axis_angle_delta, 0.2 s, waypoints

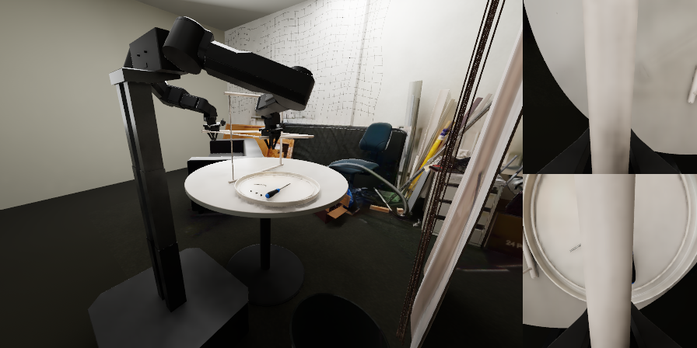R 377 -239 229, 7 1 -100, -1 -100 -1, 23. L 372 234 225, 8 0 -100, 0 -100 0, 22. Camera -384 -854 409, 71 63 -31, 67 -75 0

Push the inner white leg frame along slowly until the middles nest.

right position: -0.7 -0.4 -0.1; rotation: -0.83 0.52 0.21 2.5; gripper: 2.4
left position: -1.2 0.7 -3.4; rotation: 0.00 0.91 0.41 3.1; gripper: 2.4
